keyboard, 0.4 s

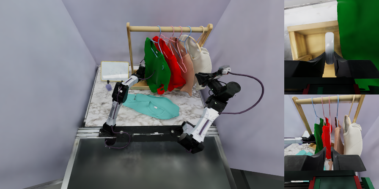R 358 517 440, -41 -10 91, 91 2 42, 20. L -9 915 733, 11 65 75, 99 0 -15, 29. Camera 952, 0 87 49, 100 0 0

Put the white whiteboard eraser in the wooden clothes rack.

L> d1 r1 w3 i1 x13
